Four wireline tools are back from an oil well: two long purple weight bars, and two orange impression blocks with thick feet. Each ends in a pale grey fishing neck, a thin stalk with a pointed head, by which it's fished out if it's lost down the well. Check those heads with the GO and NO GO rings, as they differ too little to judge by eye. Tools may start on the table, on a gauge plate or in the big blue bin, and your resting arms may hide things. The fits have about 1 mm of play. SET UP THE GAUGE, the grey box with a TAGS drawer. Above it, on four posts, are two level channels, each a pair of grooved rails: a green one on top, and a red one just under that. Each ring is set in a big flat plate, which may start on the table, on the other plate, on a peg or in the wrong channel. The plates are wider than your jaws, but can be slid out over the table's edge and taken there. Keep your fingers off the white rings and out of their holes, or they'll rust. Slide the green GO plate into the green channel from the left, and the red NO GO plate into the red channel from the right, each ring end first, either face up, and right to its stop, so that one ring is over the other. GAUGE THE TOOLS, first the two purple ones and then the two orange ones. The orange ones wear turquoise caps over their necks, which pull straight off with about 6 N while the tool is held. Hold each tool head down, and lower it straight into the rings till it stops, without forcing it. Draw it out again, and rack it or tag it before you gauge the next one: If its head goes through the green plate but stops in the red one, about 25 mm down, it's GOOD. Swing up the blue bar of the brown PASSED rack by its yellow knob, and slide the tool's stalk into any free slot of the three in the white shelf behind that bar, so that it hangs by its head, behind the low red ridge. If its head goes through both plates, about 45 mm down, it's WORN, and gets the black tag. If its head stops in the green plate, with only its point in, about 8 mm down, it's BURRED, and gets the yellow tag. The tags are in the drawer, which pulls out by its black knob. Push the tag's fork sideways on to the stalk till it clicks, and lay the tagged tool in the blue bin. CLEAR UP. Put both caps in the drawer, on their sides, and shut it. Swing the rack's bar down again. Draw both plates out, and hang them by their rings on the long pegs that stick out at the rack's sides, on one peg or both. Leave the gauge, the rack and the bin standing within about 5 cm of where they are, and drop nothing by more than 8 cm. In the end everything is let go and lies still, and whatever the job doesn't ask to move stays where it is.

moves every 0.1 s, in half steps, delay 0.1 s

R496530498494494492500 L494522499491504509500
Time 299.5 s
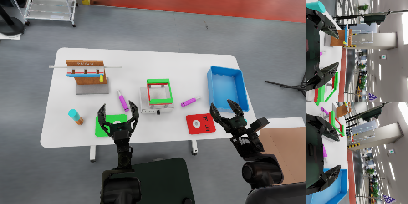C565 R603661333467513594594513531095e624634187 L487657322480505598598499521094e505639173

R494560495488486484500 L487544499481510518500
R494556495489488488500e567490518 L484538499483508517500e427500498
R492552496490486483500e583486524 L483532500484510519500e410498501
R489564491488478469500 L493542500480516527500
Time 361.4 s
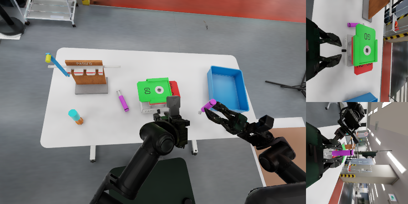C565 R582652316414500550550500586024e666617212 L542695319491582556599499516035e494644221

L497530517
L500516510e481492521
L501514509e477492523
L493514515
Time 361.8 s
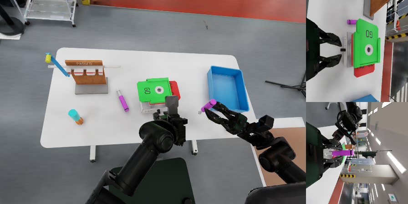C565 R582652316414500550550500586024e666617212 L542699321491582556599499517035e493643223

L497516510
L499514508
L500514507e486492518
L501512509e483490522
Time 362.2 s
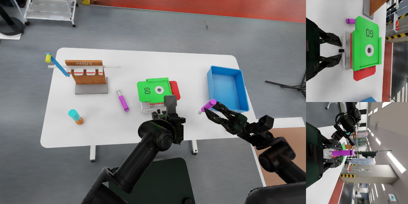C565 R582652316414500550550500586024e666617212 L542703323491582556599499517035e491642226

L495510511
L497506507
hold
hold
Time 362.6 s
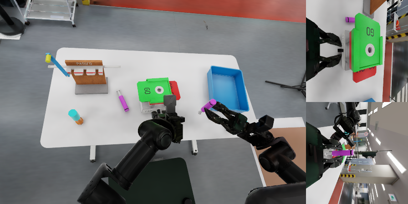C565 R582652316414500550550500586024e666617212 L541704324491582556599500517035e489641228

hold
hold
L501500502500500500464
L501500502500500500464
L503500500500500500475
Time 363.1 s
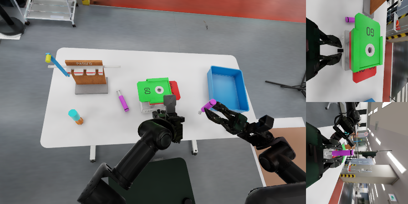C565 R582652316414500550550500586024e666617212 L541704325491582556599500517020e489641228

L502500499500500500486
L502500499500500500485
L502500499500500500485
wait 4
L506500474
L510500449
L511500436
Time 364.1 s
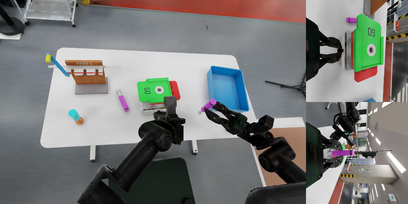C565 R582652316414500550550500586024e666617212 L542704322490582556599500517015e489642226

L512500435
L511500440
L508500450e482502471
L507500458e482500478
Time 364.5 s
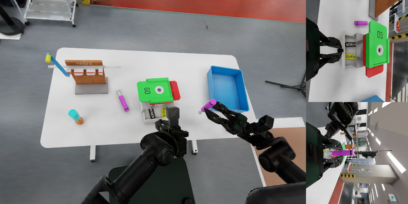C565 R582652316414500550550500586024e666617212 L544704310490582556599500517015e487643218

L505500477
L503500480
L504500478
L504500478
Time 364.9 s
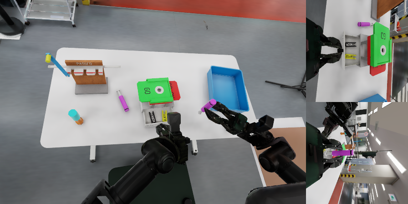C565 R582652316414500550550500586024e666617212 L544704305490582556599500517015e486644215

L503500480
L503500483
L503500483
L503500483
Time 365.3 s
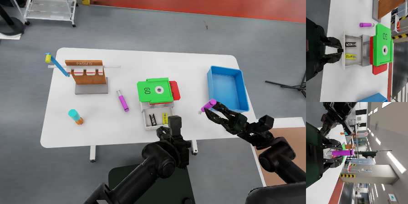C565 R582652316414500550550500586024e666617212 L545704301490582556599500517015e485644213

L502500486
L501500492
hold
hold
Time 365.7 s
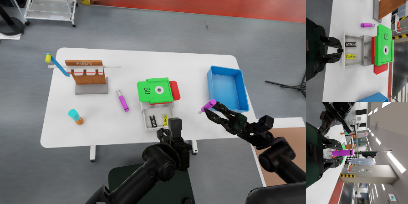C565 R582652316414500550550500586024e666617212 L545704299490582556599500517015e485644211

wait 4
L500500500500500500527
L500500500500500500527
L498502501500500500523
L498502501500500500510
hold
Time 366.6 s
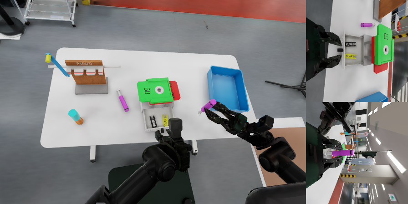C565 R582652316414500550550500586024e666617212 L546704299491582556599499516040e485644211

L496502501
hold
hold
hold
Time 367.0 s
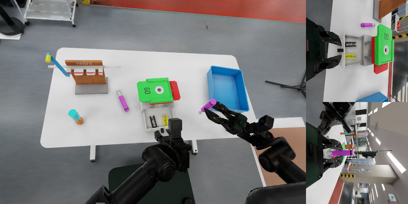C565 R582652316414500550550500586024e666617212 L546704299491582556599500516041e485644211

hold
L497458492497498500500
L496414483494498499500
L487428519492496496500
L474468550489494495500
L464482563490494500500
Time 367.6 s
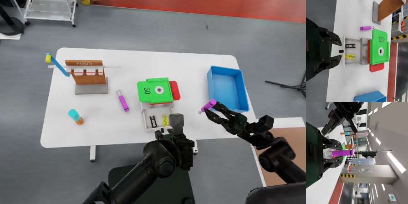C565 R582652316414500550550500586024e666617212 L544694298491586550598499518041e485644214

L473484549492496499500
L479492540492494499500
L483502532490494497500
L487504526490496497500
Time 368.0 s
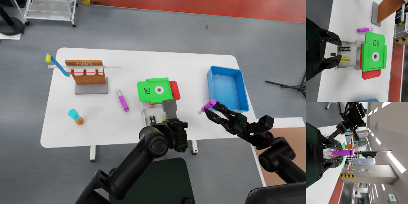C565 R582652316414500550550500586024e666617212 L538693306491590542598500522041e485642222

L489502523492496499500
L492500520494498499500e481484538
L493500517496498501500e469478542
L486502518497498502500
